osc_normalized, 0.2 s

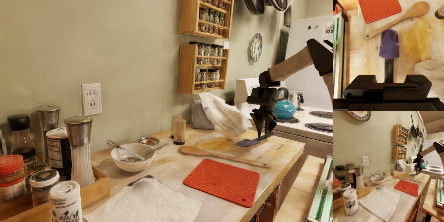R 305 -128 44, -1 48 -88, 99 -12 -7, 23. Camera 59 759 336, 66 -71 -23, -73 -68 3

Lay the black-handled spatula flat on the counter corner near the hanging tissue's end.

[0.004, 0.000, -0.038, -0.004, 0.001, 0.001, 1.00]
